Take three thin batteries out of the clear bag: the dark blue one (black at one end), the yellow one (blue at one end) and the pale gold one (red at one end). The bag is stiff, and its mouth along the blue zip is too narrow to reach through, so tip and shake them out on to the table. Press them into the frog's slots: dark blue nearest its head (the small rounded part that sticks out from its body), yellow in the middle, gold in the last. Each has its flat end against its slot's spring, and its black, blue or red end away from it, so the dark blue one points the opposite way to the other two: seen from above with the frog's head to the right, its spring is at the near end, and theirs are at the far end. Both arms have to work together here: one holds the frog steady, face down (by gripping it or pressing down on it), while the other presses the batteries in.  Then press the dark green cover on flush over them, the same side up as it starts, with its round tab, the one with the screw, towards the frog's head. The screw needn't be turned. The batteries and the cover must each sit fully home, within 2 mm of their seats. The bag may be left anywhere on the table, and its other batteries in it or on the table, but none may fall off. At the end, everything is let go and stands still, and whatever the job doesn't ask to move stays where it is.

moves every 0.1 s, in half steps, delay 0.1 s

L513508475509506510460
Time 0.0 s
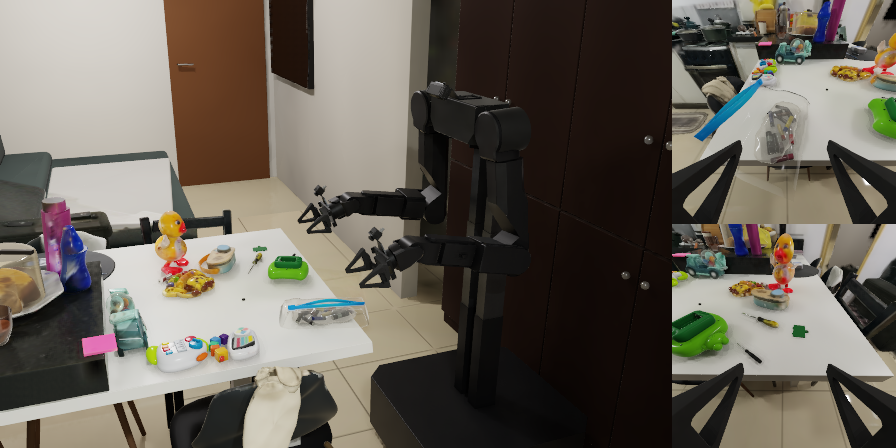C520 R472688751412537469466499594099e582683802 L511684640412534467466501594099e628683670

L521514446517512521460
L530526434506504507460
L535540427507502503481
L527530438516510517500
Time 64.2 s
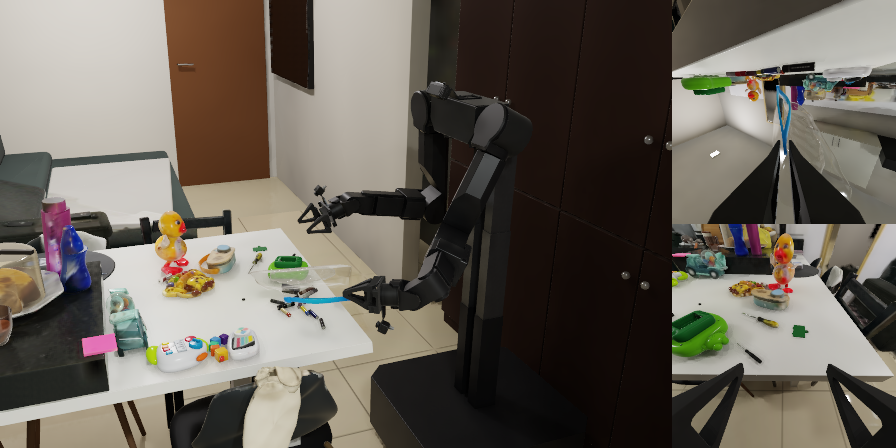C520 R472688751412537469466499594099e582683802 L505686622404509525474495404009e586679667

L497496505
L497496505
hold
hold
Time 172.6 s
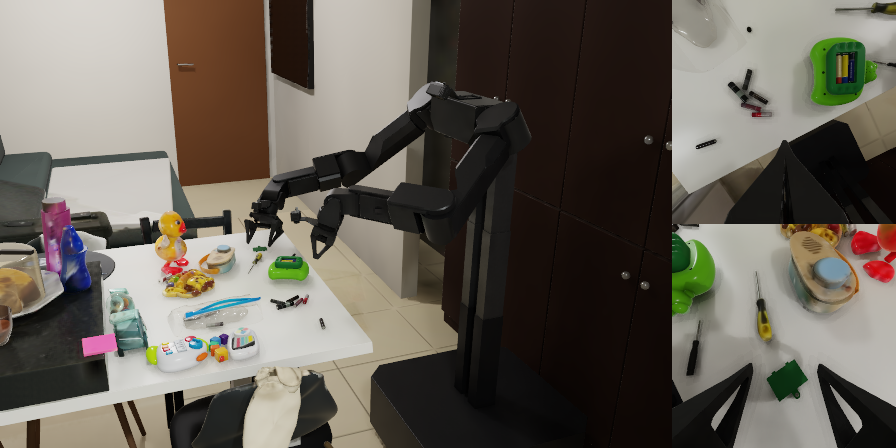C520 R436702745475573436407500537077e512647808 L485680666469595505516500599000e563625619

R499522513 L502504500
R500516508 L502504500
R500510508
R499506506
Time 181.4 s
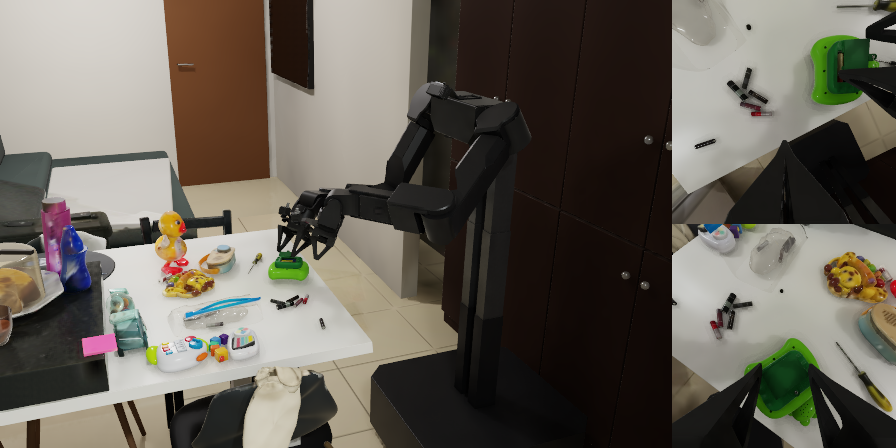C520 R462688691456574448423499564055e532671776 L486681666469595505515500599000e563625619

R508510498
R506508499
R504506499
hold
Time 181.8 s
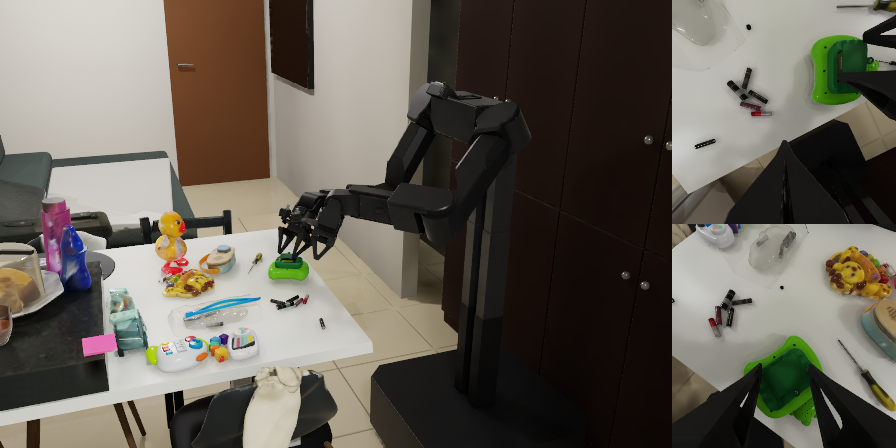C520 R463689692457574449423499564055e532671776 L486681666469595505515500599000e563625619

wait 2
R502504500498500500500
R502510502498502498500
R503516503
R500516502
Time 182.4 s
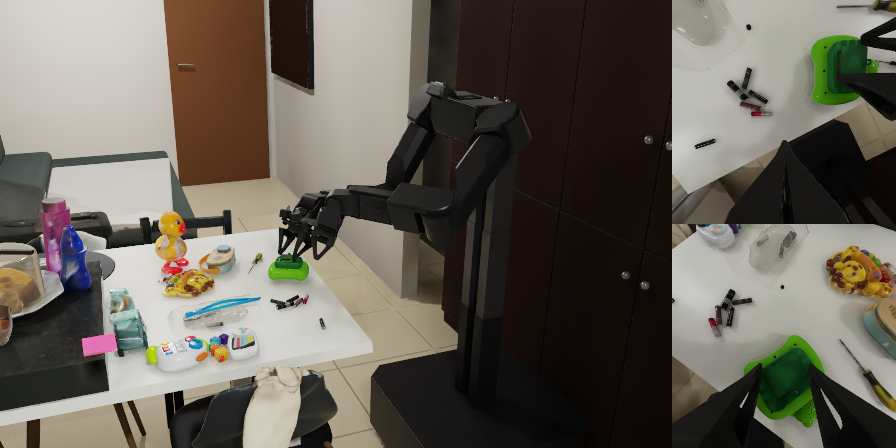C520 R463690692457574448423500564055e533672776 L486681666469595505515500599000e563625619

R500508500
R500504502
hold
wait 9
R502502500500500500516
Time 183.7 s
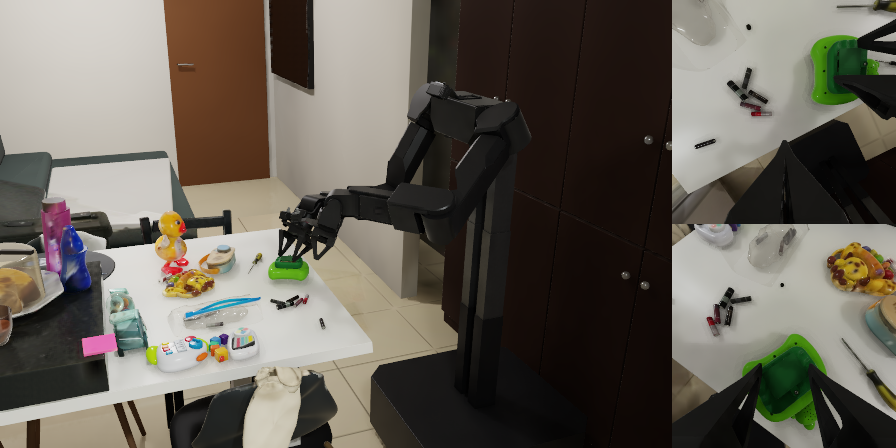C520 R463691692457574448423500564055e533672776 L486681666469595505515500599000e563625619

R502502500500500500516
R500500498500500500511
R498494498
R498494498
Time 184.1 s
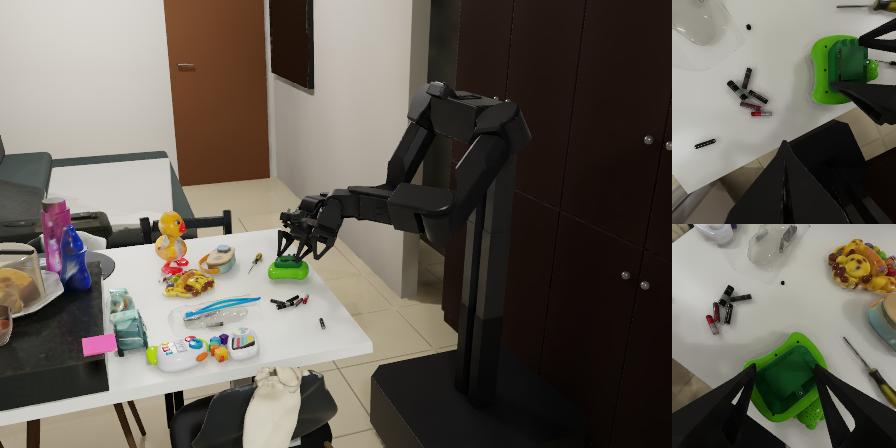C520 R464692692457574448423500564069e533672776 L486681666469595505515500599000e563625619

R498494498
R498484502
R501472506
R499474504
R496478499
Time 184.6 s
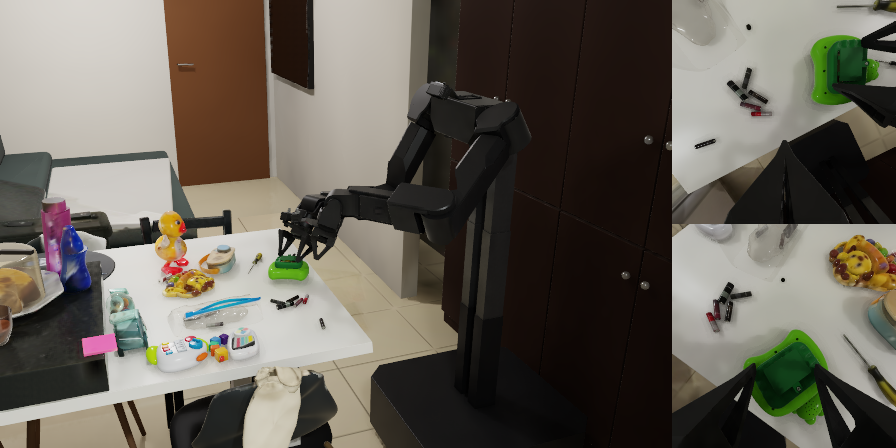C520 R464692692458575450423500564069e533672776 L486681666469595505515500599000e563625619

R498486498
R496486501
R496486501
R496486499
R498490498
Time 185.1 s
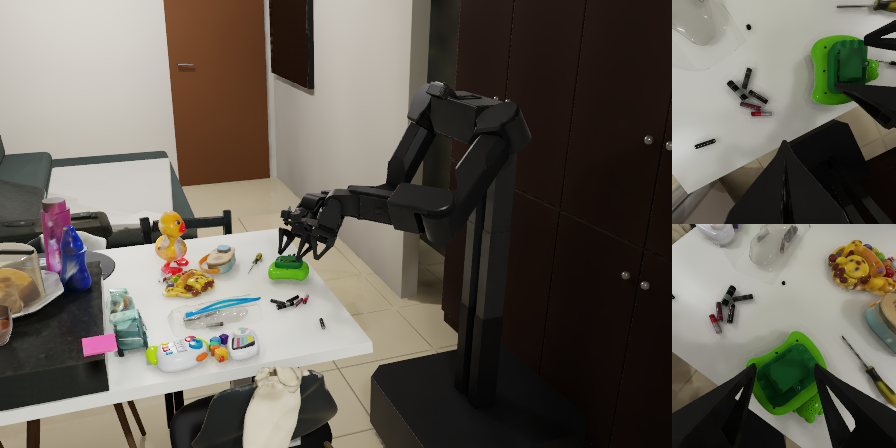C520 R464690692457575449423500564069e533672776 L486681666469595505515500599000e563625619

R498494500
R498496500
hold
hold
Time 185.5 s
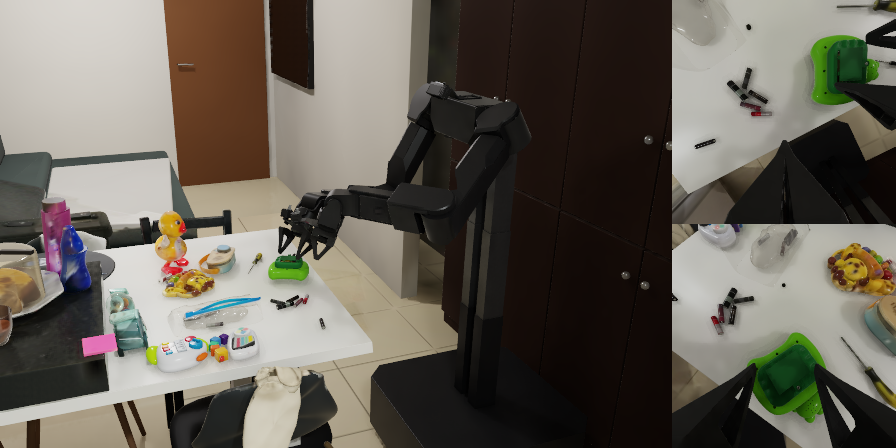C520 R464690692457574448423500564069e533672776 L486681666469595505515500599000e563625619

hold
R500500500500500500460
R500498500500500500460
R500500500500500500460
R500500500500500500478
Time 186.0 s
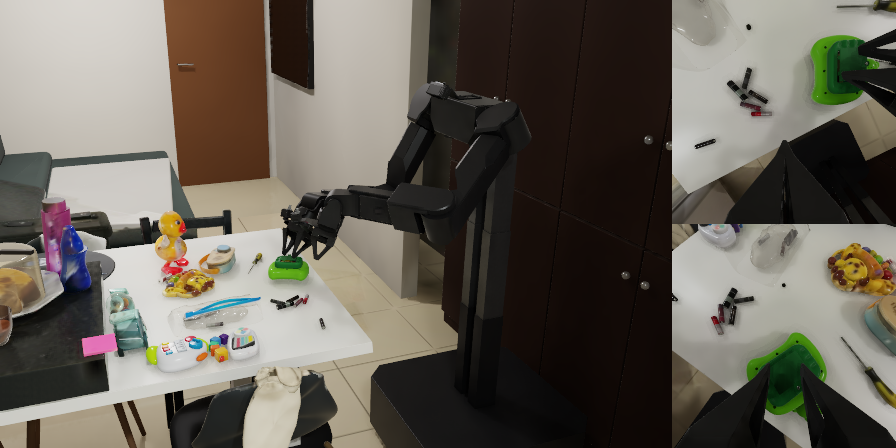C520 R464690692457574448423500564028e533672776 L486681666469595505515500599000e563625619

R500500500500500500495
hold
hold
hold
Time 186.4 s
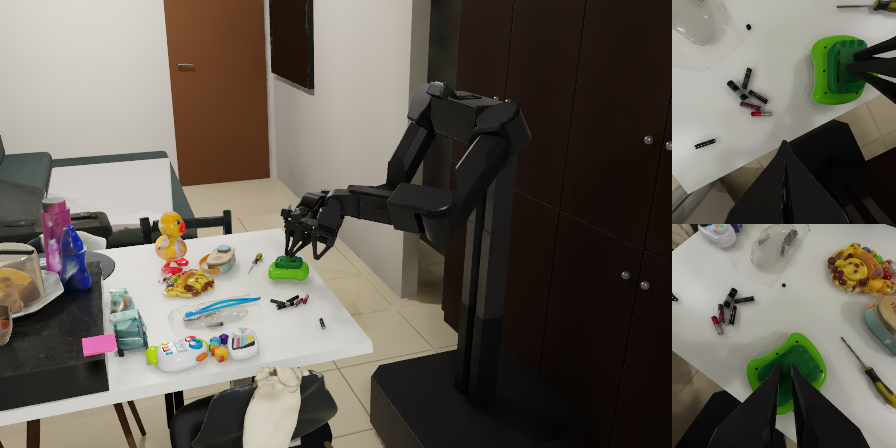C520 R464690692457574448423500564014e533672776 L486681666469595505515500599000e563625619

R500508500
R500514500
R500518502
R500520502
R501526504
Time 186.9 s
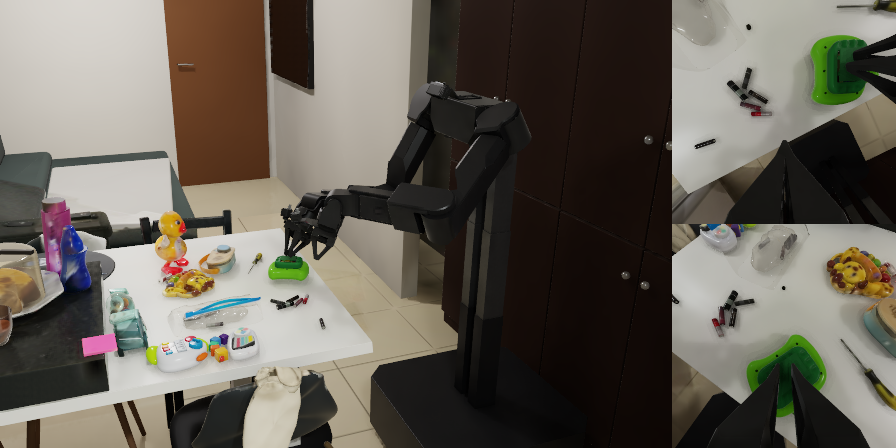C520 R464690692456573447423500564014e534672776 L486681666469595505515500599000e563625619

R505528505
R508530508
R510528508
R508526508
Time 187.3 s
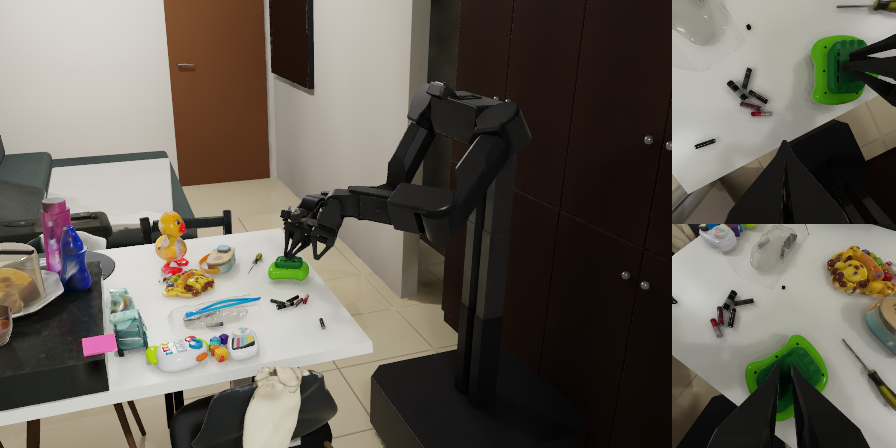C520 R464691691456572447423501564014e534672776 L486681666469595505515500599000e563625619

R506524509
R506524509
R506524509
R507524511
R507522511
R504522509
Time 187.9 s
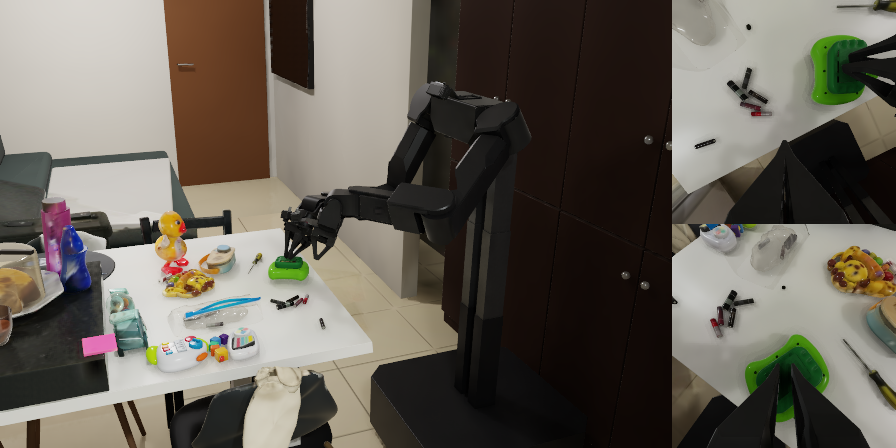C520 R464692692456572446423501564014e534673777 L486681666469595505515500599000e563625619

R502514508
R501512506
R501512506
R501490506
R499466504
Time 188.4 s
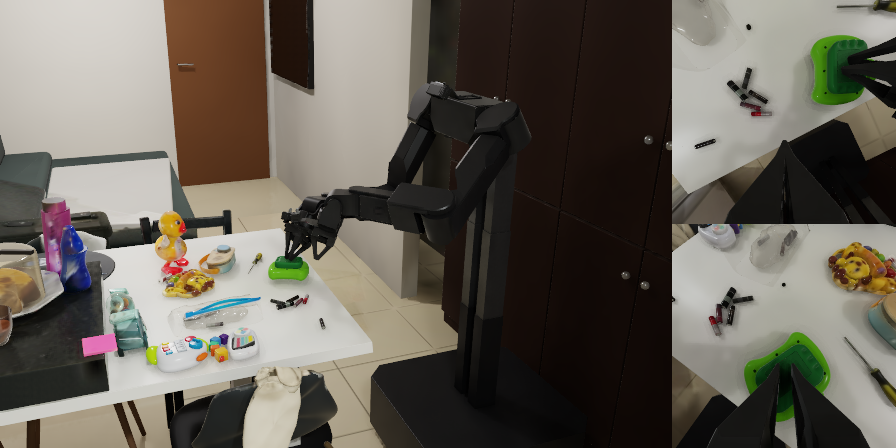C520 R464692692456573447423501564014e535673777 L486681666469595505515500599000e563625619

R511448528
R522434550
R520438553494500508500
R514452536494500508500
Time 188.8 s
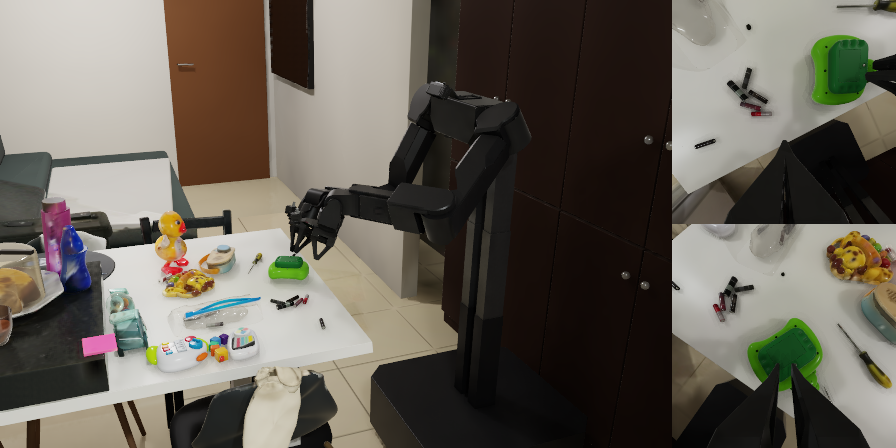C520 R469688699459576450423500564014e536674781 L486681666469595505515500599000e563625619

R512460516495500505500
R509464510495500503500
R505468511495498503500
R503472512495500505500
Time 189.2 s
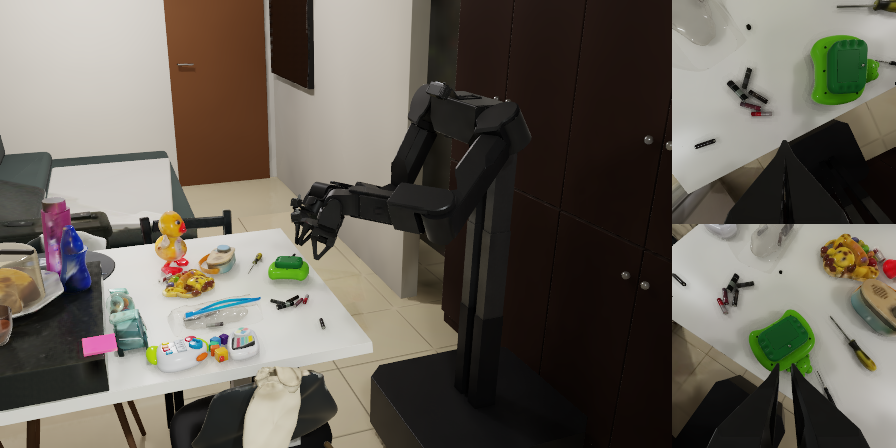C520 R471685704458576450423500564014e539675785 L486681666469595505515500599000e563625619

R503472512495500505500
R504474509
R502472510
R499474506
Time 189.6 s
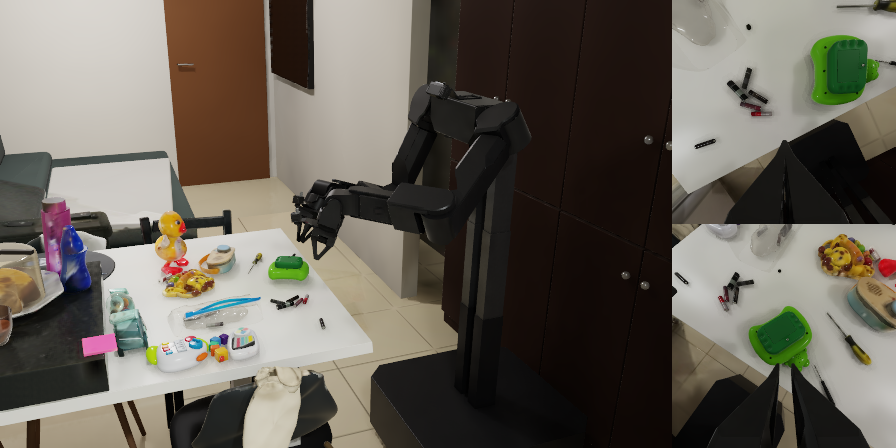C520 R473684707458575450423500564014e540676788 L486681666469595505515500599000e563625619

R500476500e490494510
R500480498e488494509
R498478498
R500476490
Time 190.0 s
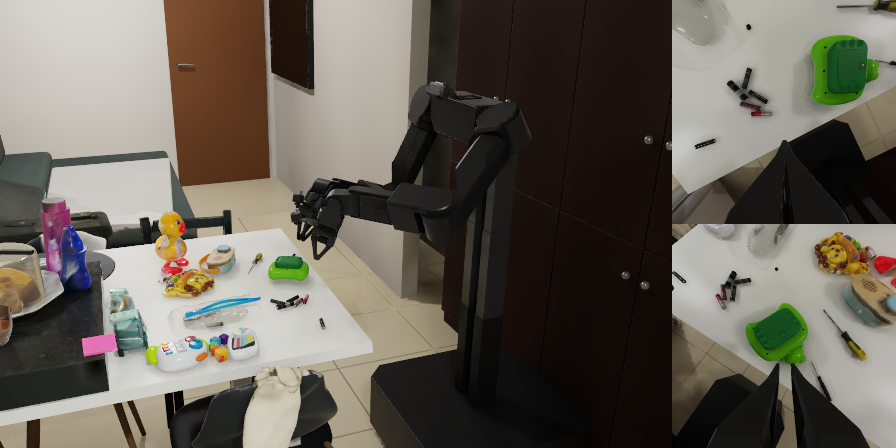C520 R473684709458576450424500565014e540675790 L486681666469595505515500599000e563625619

R500476490
R498482492
R499488494
R497490495
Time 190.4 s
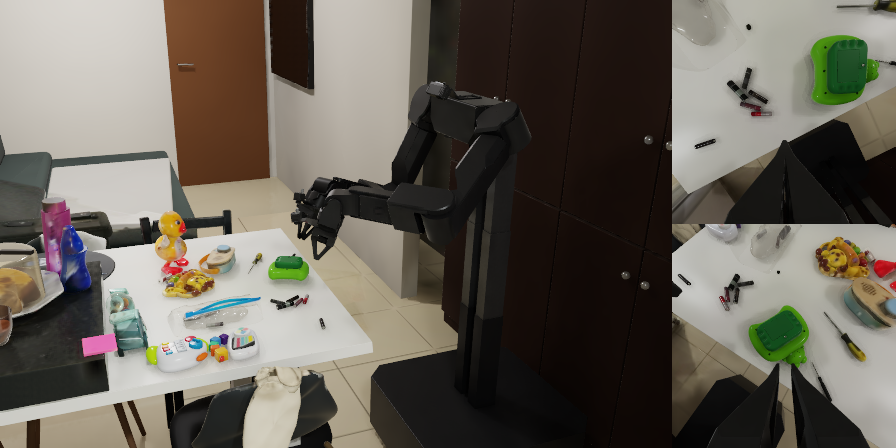C520 R473682708457575449424500564014e540675790 L486681666469595505515500599000e563625619

R497490497
R497494497
hold
hold
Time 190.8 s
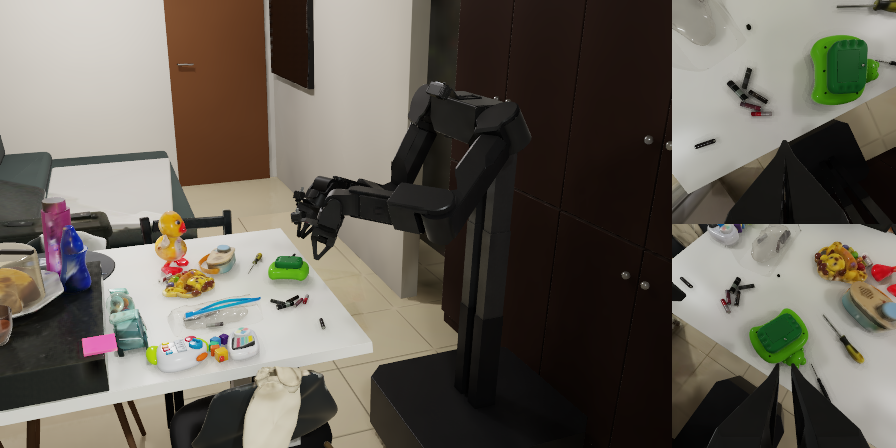C520 R473681708457574449423500564014e539675790 L486681666469595505515500599000e563625619

hold
R500500500500500500531 L500500500500500500540
R500500500500500500531 L500500500500500500540
R500500500500500500519 L500500500500500500537
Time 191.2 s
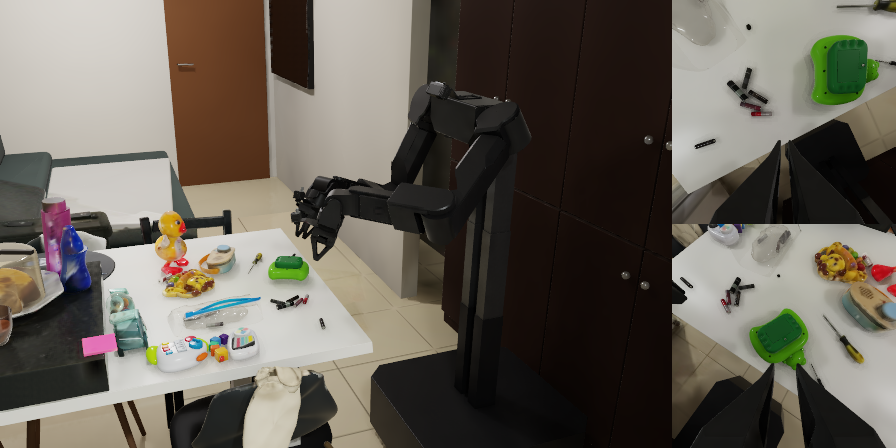C520 R473681708457574449423500564034e539675790 L486681666469595505515500599019e563625619

L500500500500500500516
hold
hold
hold
